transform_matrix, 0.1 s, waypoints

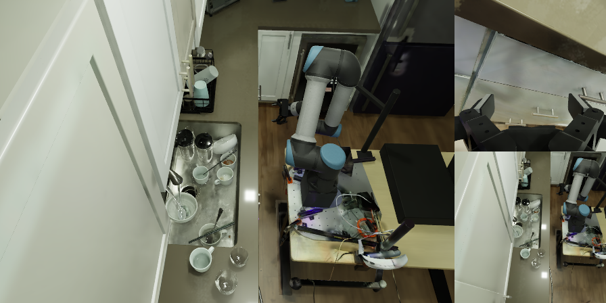R 220 -474 -35, 67 -37 -64, 0 -87 50, 85. Camera 425 849 1425, 3 -58 -82, -100 -5 0
matrix: 0.743 0.000 0.670 0.220 0.336 -0.866 -0.372 -0.474 0.580 0.501 -0.643 -0.035; gripper: 0.085

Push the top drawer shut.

done
